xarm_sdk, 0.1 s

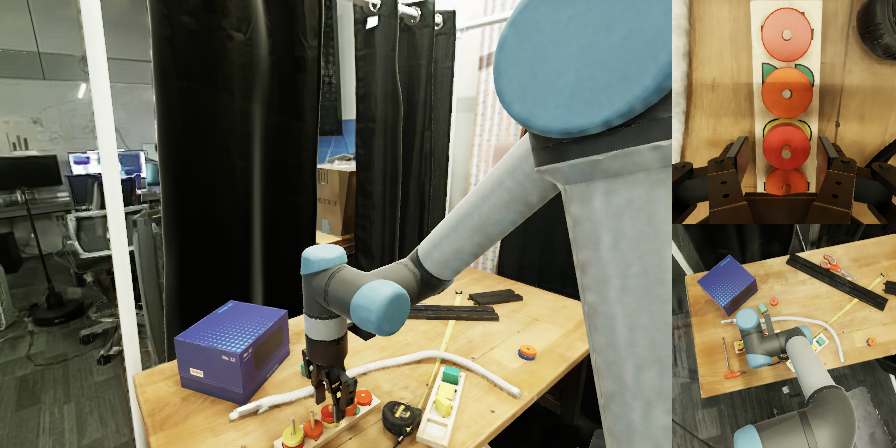R 481 103 48, 0 0 -100, -100 9 0, 49. Camera 53 473 536, 71 -66 -25, -69 -73 -3
arm.set_servo_cartesian([481.3, 103.3, 47.7, -179.9, -0.2, -95.0])
arm.set_gripper_position(494)

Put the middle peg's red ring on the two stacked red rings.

arm.set_servo_cartesian([478.2, 103.2, 42.6, -180.0, -0.2, -95.0])
arm.set_gripper_position(496)
